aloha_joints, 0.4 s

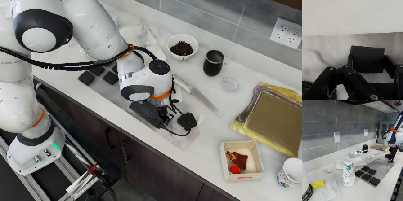R joints -27 15 -4 -145 3 161 -39, 390 -239 11, 0 0 -100, -9 100 0, 54. Camera -50 -661 1043, 39 41 -82, 72 -69 0
[-0.478, 0.267, -0.070, -2.532, 0.049, 2.805, -0.686, 0.64]

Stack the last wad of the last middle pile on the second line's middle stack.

[-0.451, 0.213, -0.072, -2.561, 0.036, 2.780, -0.658, 0.14]
